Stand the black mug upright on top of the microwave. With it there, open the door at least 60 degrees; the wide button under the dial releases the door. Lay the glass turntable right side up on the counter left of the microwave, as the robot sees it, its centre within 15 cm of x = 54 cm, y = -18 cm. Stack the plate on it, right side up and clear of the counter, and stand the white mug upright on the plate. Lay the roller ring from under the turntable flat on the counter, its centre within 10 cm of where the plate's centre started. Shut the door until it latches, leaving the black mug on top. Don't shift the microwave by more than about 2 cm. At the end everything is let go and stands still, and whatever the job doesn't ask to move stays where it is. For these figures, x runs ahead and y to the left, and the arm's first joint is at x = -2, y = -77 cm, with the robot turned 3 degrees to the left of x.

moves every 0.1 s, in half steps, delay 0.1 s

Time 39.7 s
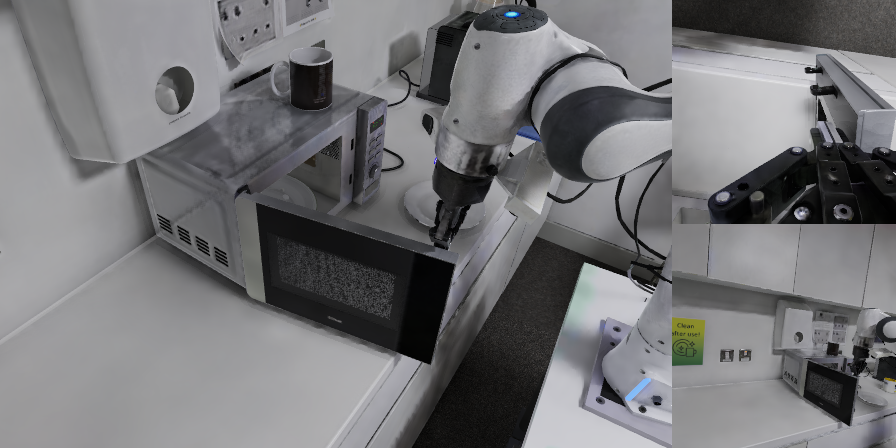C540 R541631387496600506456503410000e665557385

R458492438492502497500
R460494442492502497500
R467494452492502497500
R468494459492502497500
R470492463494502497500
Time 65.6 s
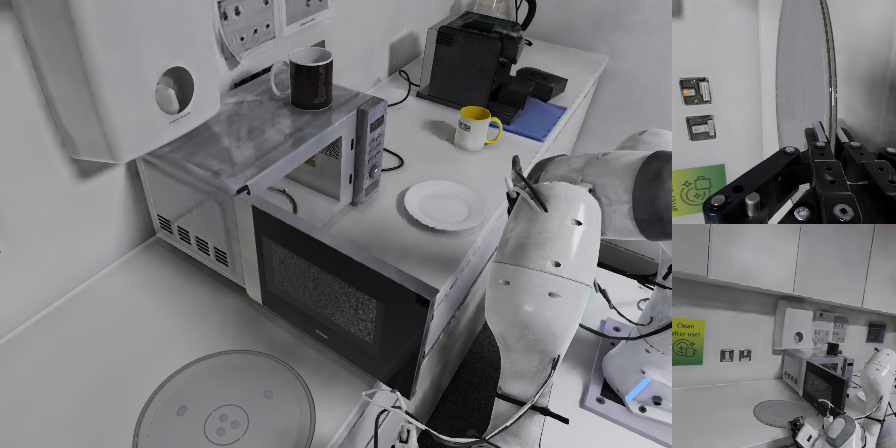C540 R484683334419522554518598488008e588596380

R500494500
R502494500
R502494500
R502494500502500500518
R502494500502500500518
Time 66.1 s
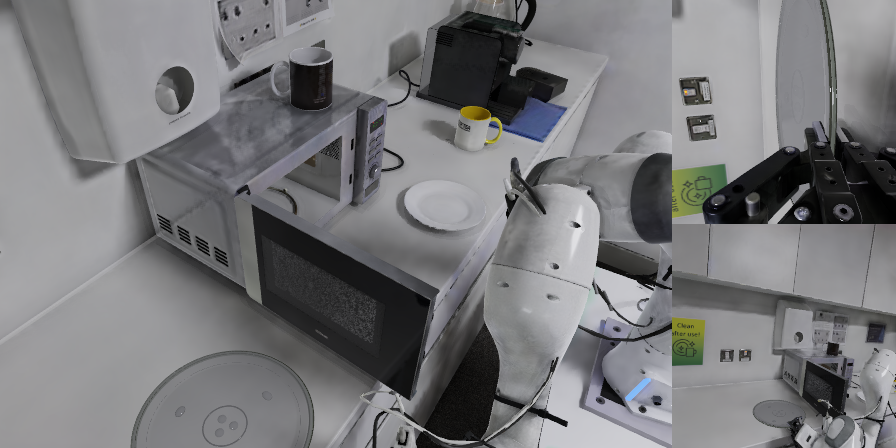C540 R484683334419521554518598488008e588596380

R502494500502500500518
R504502500500500498509
R506508501493498487500
R508508501488498479500
R510510499479498466500
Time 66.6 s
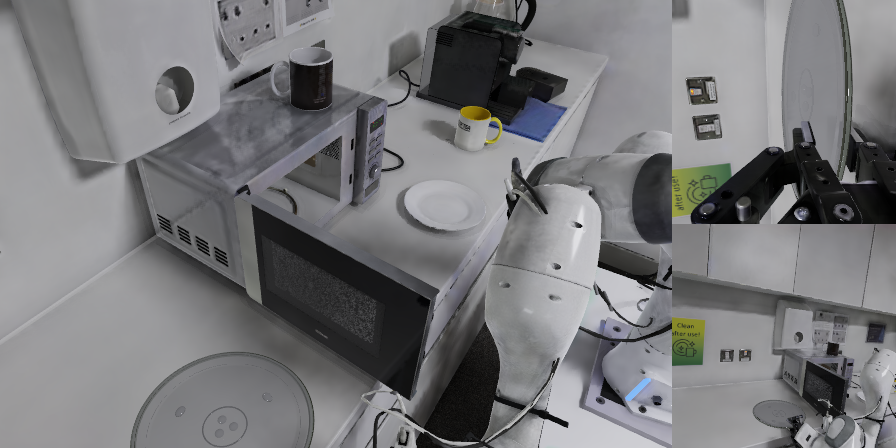C540 R484681333419520555517598489026e588596380

R512508499470500455500
R521506494470500455500
R529504487472500459500
R545506476479498472500
R556510467484498482500
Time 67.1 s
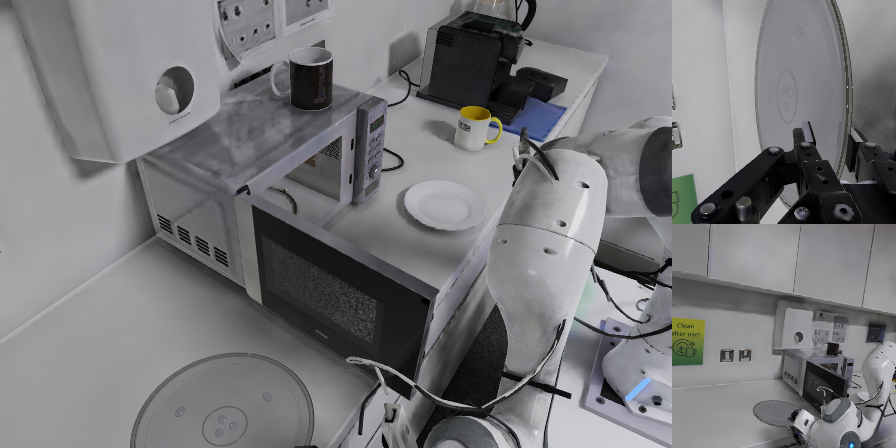C540 R485680332425542551536591477026e591591385

R561498470489498489500
R563482476493498491500
R549452497493500493500
R539430516495502493500
R529420529497502494500
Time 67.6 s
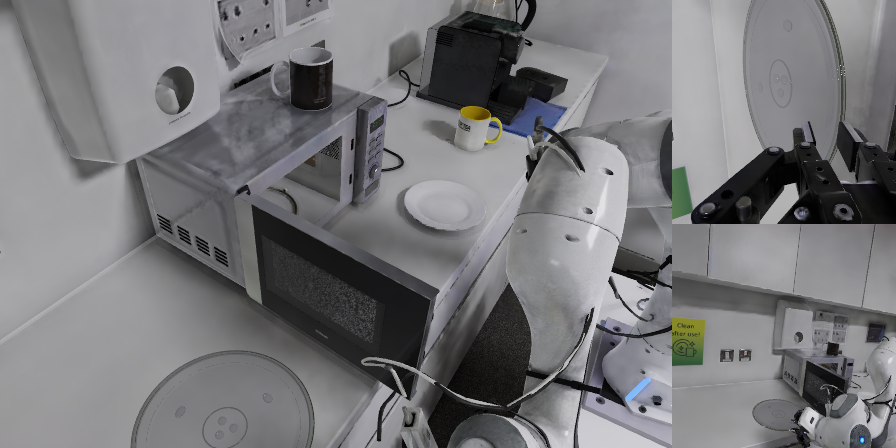C540 R492675326426547549539588474026e594586385

R524420537497500494500
R524424537495500491500
R523428532495498491500
R523428530493498491500
R523428528493496491500
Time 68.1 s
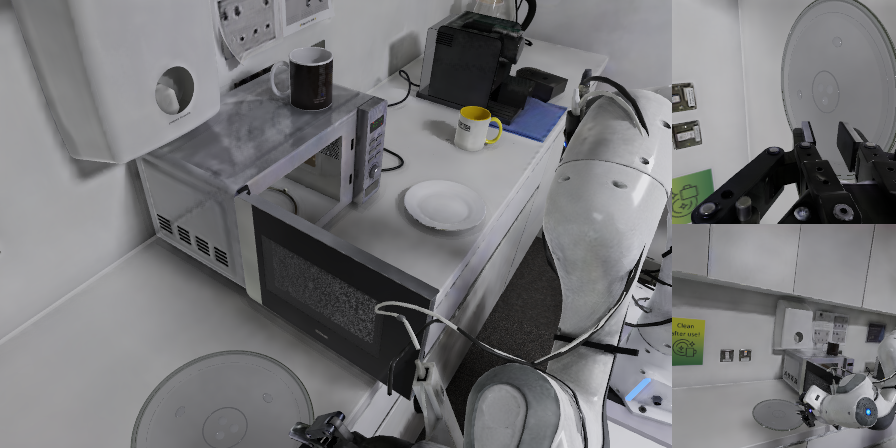C540 R493656331427546550538589474026e603576388

R521428528495496491500
R521428530495498493500
R521428530495498493500
R519430528495498493500
R519430528495498493500
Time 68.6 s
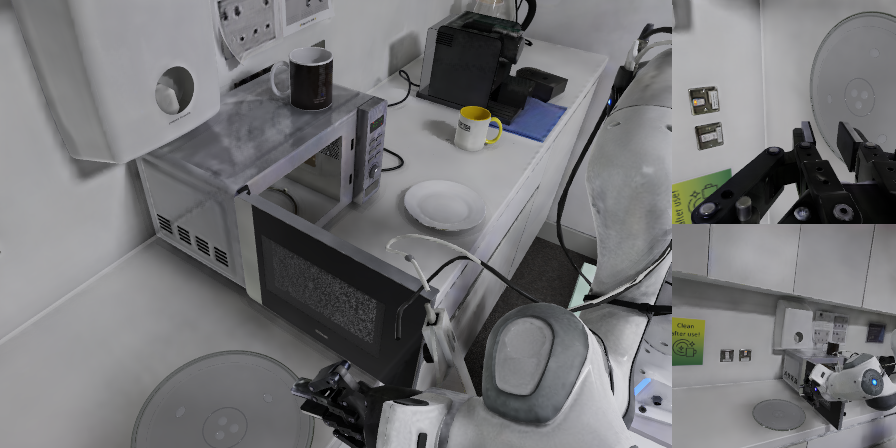C540 R494638335427547550539588474026e614568389

R519428530495498493500
R519430532495498493500
R519430536495498493500
R522432544494500495500
R523436549494502495500
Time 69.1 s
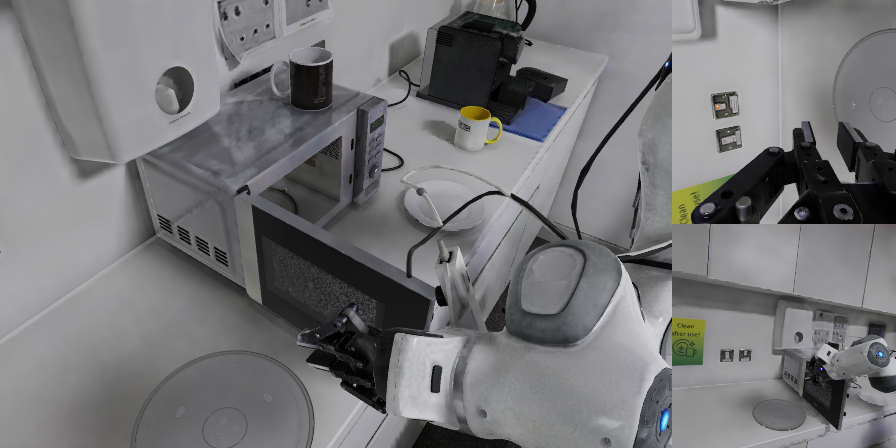C540 R496622340428548550540588473026e627562388

R528442559496504496500
R534450566496504496500
R537460574496506498500
R538464582496508500500
R541474589498510500500
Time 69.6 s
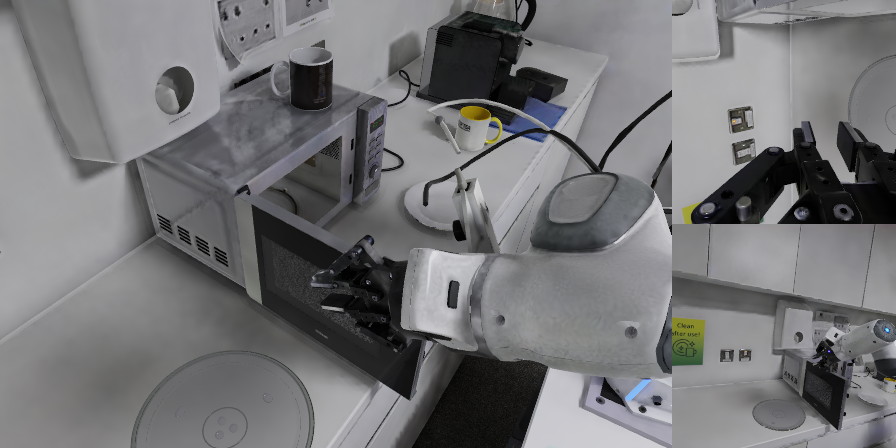C540 R500608350431550552540587471026e643558384

R543484593496510500500
R545496593496510498500
R547506593496512498500
R547514591496512498500
R548522587494510497500
